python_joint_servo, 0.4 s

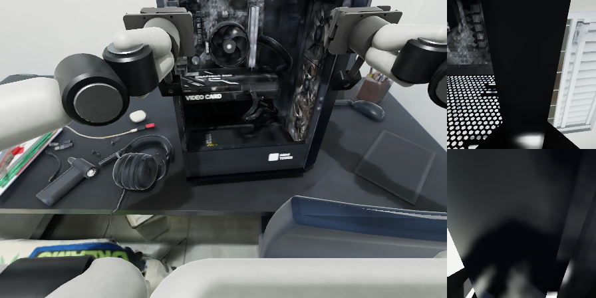R joints 41 110 81 -142 -64 1 -40, 560 -172 402, 99 11 2, -11 99 -1, 51. L joints 46 110 94 -148 -58 0 -61, 526 171 410, 99 11 3, -11 99 1, 10. Torso joints 615. Base. Camera 65 62 535, 70 0 -72, 0 -100 0
right.servo_j([0.717, 1.915, 1.415, -2.482, -1.122, 0.026, -0.698])
right.gripper.move(0.051)
left.servo_j([0.798, 1.923, 1.645, -2.588, -1.019, -0.002, -1.069])
left.gripper.move(0.010)
torso.move(0.615)
base.move(0.000, 0.000, 0.000)

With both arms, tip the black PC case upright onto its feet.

right.servo_j([0.721, 1.865, 1.430, -2.522, -1.119, 0.001, -0.699])
right.gripper.move(0.008)
left.servo_j([0.844, 1.898, 1.708, -2.608, -0.996, -0.024, -1.082])
left.gripper.move(0.000)
